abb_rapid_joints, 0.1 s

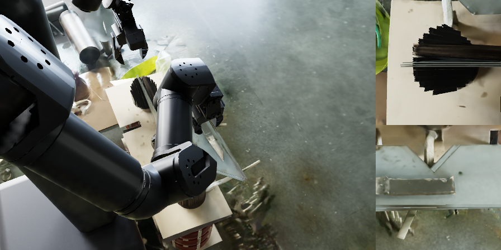R joints -35 -20 73 -92 32 62 60, 393 -40 121, 13 11 -99, 99 1 13, 42. L joints -16 65 -60 -121 -21 51 -55, 273 305 137, 0 0 -100, -100 0 0, 63. Camera 112 -522 974, 22 50 -84, 91 -41 0
T_ROB_R: MoveAbsJ [-34.8,-19.8,72.7,-92.3,31.7,61.7,59.7], vmax, fine, tool0;
T_ROB_R: g_MoveTo 42.1;
T_ROB_L: MoveAbsJ [-16.4,65.4,-60.0,-121.1,-20.9,51.4,-55.3], vmax, fine, tool0;
T_ROB_L: g_MoveTo 63.0;

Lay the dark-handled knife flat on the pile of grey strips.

T_ROB_R: MoveAbsJ [-34.9,-22.0,72.5,-95.0,31.8,62.0,60.6], vmax, fine, tool0;
T_ROB_R: g_MoveTo 42.5;
T_ROB_L: g_MoveTo 64.0;
